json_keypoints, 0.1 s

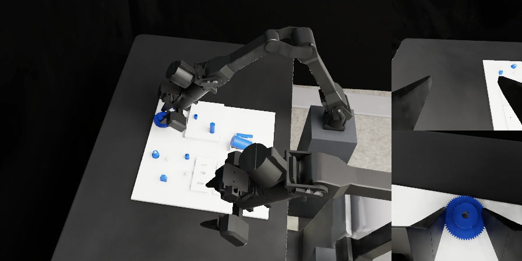R 537 -181 35, 64 8 -77, 12 -99 -1, 46. L 352 249 284, 78 -1 -63, 0 -100 2, 86. Camera 321 694 1096, 8 -61 -79, -99 -13 0
{"right": {"points": [460.3, -190.3, 126.9, 532.9, -147.8, 35.1, 540.8, -213.5, 34.8]}, "left": {"points": [258.1, 250.2, 359.3, 351.8, 196.2, 285.0, 351.4, 302.2, 283.1]}}

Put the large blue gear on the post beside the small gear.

{"right": {"points": [459.7, -189.8, 124.9, 532.7, -150.9, 32.9, 539.9, -210.5, 32.9]}, "left": {"points": [258.1, 250.2, 359.3, 351.8, 196.1, 285.1, 351.4, 302.1, 283.0]}}
